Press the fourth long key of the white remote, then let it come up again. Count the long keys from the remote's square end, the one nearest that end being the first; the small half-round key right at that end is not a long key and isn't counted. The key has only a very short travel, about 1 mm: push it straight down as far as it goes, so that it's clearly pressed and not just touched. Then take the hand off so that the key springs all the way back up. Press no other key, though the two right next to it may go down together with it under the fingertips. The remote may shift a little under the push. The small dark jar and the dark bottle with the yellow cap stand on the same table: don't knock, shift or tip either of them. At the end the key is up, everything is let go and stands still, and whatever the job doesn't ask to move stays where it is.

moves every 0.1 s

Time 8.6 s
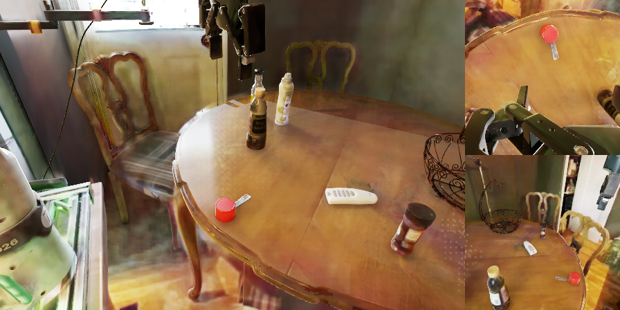C533 R500528366503599513449490585088e388444312

R512507504500502500460
R525515508499505501460
R526515508499505501460
R534519511498506501460
R540519513498507501460
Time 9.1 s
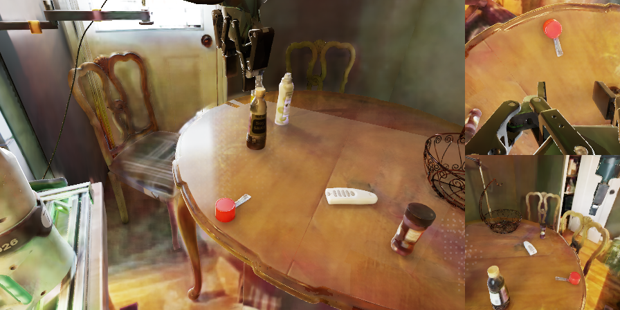C533 R505534368503599513453490588049e394442315

R546520515498508501460
R537515512498507501460
R539517512498507502466
R541518512498508501475
R546520514498509501485
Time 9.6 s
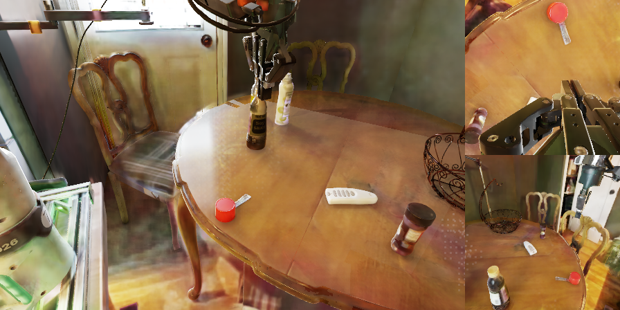C533 R517541372503599511460491591003e408439322

R537515511499507501495
R539518511499507501500
R542519512499507501500
R546522513499508501500
R537517511499507501500
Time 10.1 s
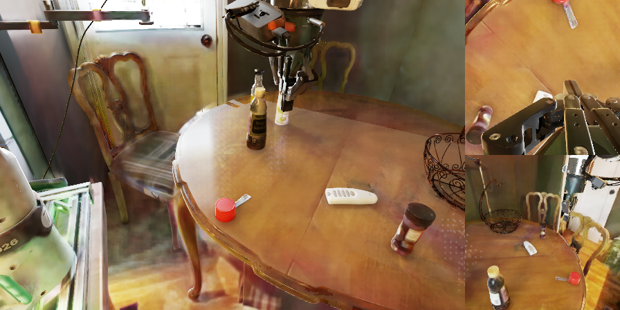C533 R528548375502600509467492594000e422440329

R538519512499507501500
R541521513499508501500
R545523514498509500500
R537518511499507500500
R538521511498507500500
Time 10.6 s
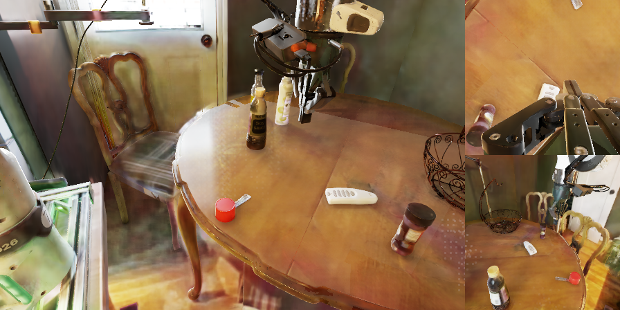C533 R539556379502600507475493597000e435443335

R540522511498507500500
R545525513498508500500
R537519510498506500500
R538523510498506500500
R540525510498507500500
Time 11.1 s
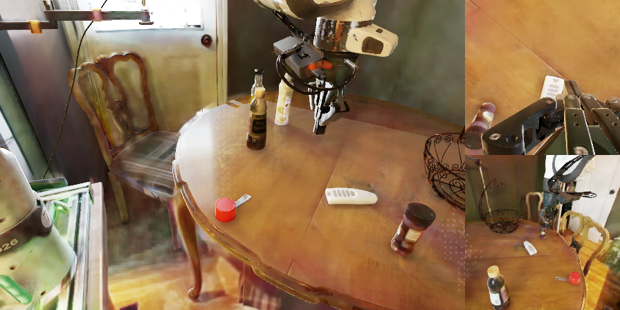C533 R549565383501600506483494598000e447448340

R544528511498508500500
R537521509498506500500
R538524508498507500500
R539527508498507500500
R542531509498508500500
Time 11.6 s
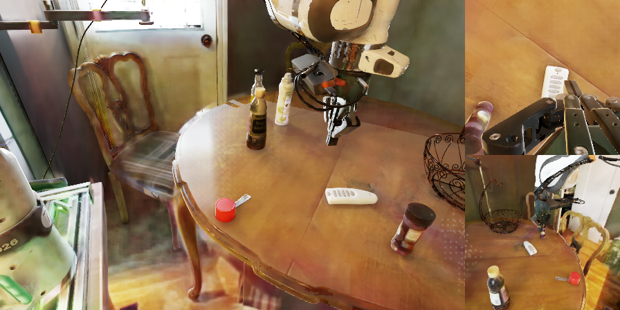C533 R559574387500600504490496599000e458455345

R535524507498506499500
R535527507498507500500
R536530507497508500500
R539534507497508500500
R531526505497506500500
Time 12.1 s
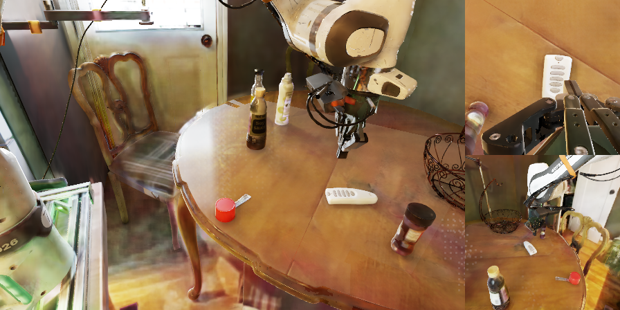C533 R568585389500600503499497600000e468465350

R529530505497506500500
R526530504497507500500
R525529504497507500500
R523527504497506500500
R520520504498505499500
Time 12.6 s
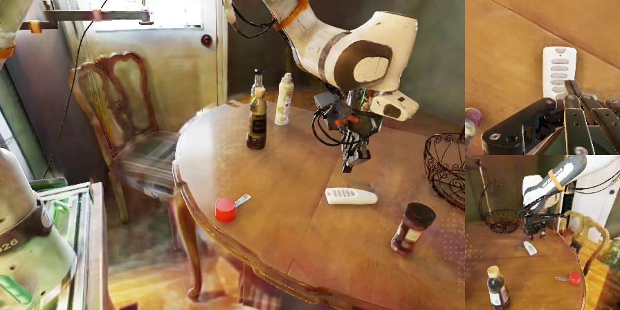C533 R574596391499600501505499600000e475474353

R516517503498503499500
R514514502
R512512502
R512510501
R512510501
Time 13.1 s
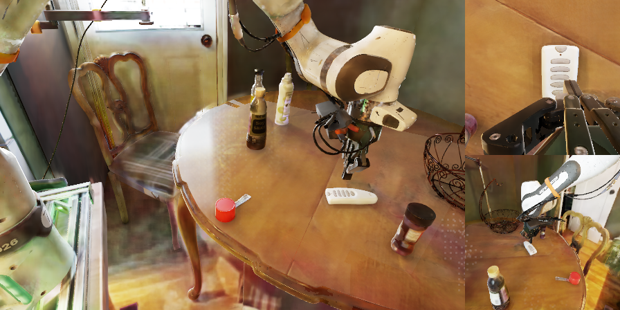C533 R576602391498600501506499600000e478479355

R511509501
R511509501
R511508501
R510506501
R510503501
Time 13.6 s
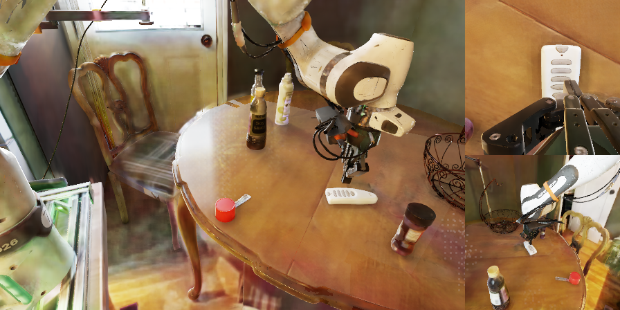C533 R576605391498600500506500600000e479481355

R510501501
R509500501
R509500501
R509500500
R507500500
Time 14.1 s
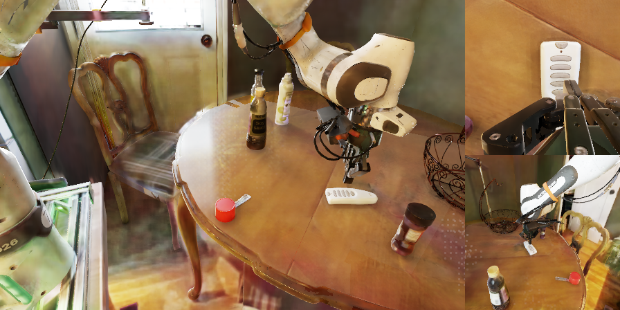C533 R578605392499600500507500600000e479482355

R505501501
R503501501
hold
hold
hold
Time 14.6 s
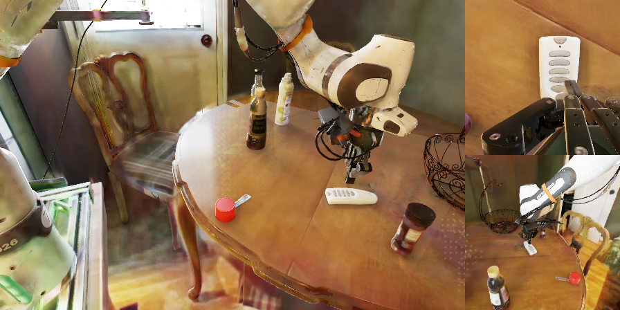C533 R579605392500600500508500600000e480483356

R499499499
R499499499
R498499499
R498499500
R498499500
R498499500
R499502498
R500504497
R501510495
R501515494
R502516495
R503515497
R503513498
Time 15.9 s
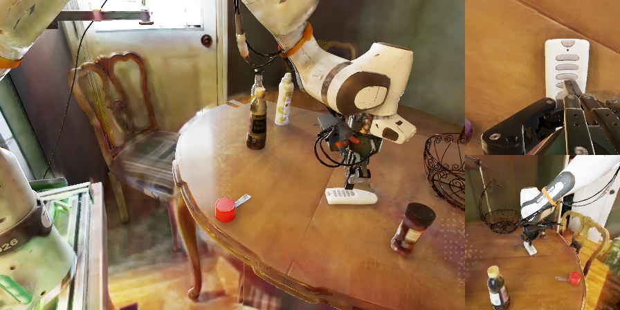C533 R578609390499600499508501600000e480485356

R504509500
R504506500
R505504500
R505503500
R504502501
R504503500
R504503501
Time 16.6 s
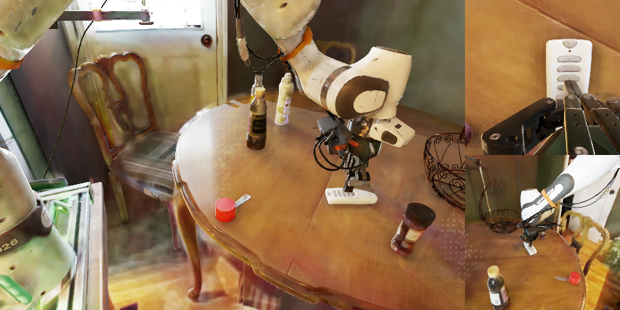C533 R579611390500600499508501600000e481486356

R504503500
R502502501
R501504502
R500505502
R500507502
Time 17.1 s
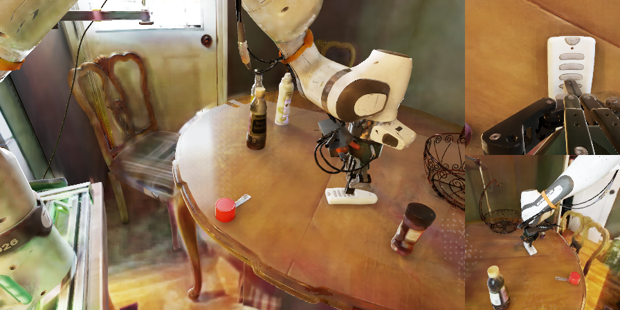C533 R579612389500600499508501600000e481487356

R500509502
R500507503
R500505503
R500505502
R499505502
R499505502
R499505502
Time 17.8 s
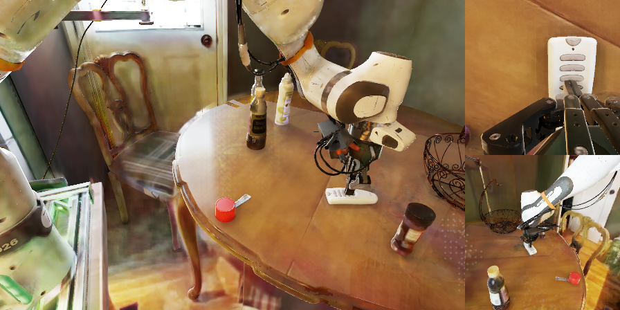C533 R580613390500600499508501600000e482487356

R499505502
R499505502
R499505502
R499505502
R499505502
R499505502
R499505502
R499497502
R499490502
R499478502
R499465502
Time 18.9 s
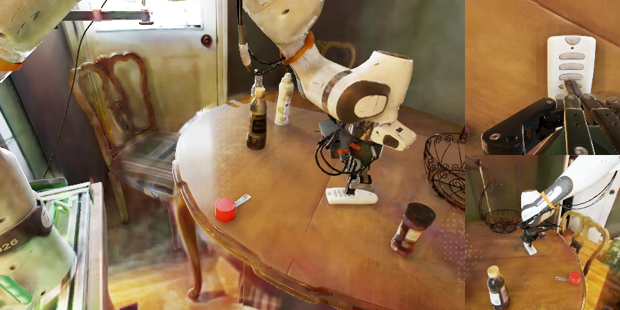C533 R580612390501600500508500600000e481487356

R498452501500500501540
R494441500500500501540
R491436498500500502540
R488437496499500503540
R486445495499500503540
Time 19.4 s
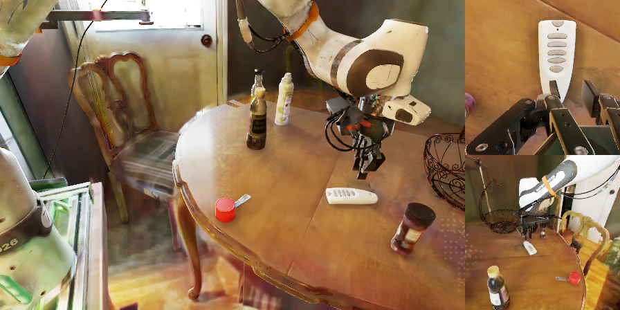C533 R583597392502600501507498600036e479481355

R485454494498500503540
R485467493498500503540
R485478492498500503538
R485485492498500503528
R485488492498500503519
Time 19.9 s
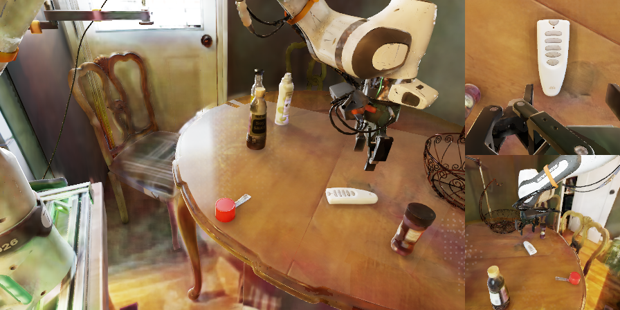C533 R583590392502600502507498600082e477478354

R485488492498500503510
R486487492498500502500
R487488493
R490489494
R493493495
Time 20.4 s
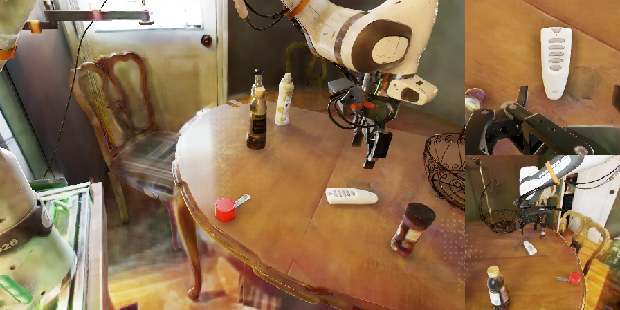C533 R580587391500600501508499600088e475475353

R496497497
hold
R501503500
R503503501
R504502501
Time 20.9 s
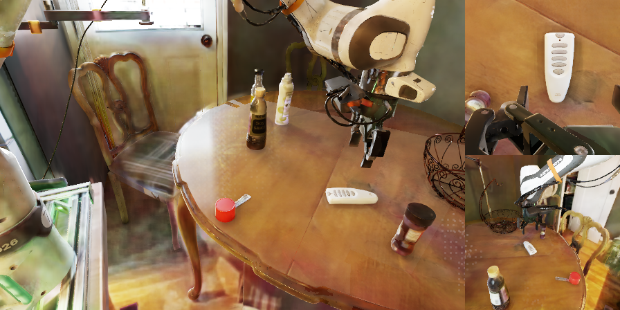C533 R578586390499600500507500600088e474473353

R505502501
R505502501
R505502501
R504502501
R504502502
R504502502
R504502502
R504502501
R503501501
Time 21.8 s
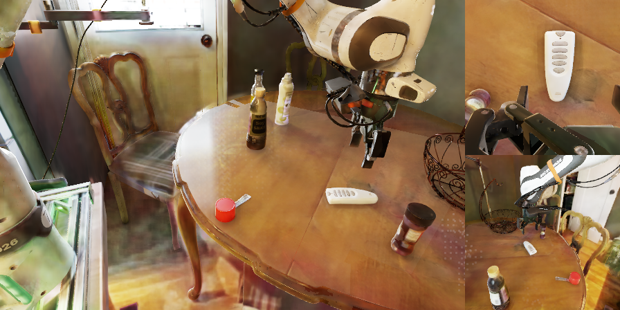C533 R579587390500600500507500600088e474474353

R503500501
R502500501
hold
hold
hold
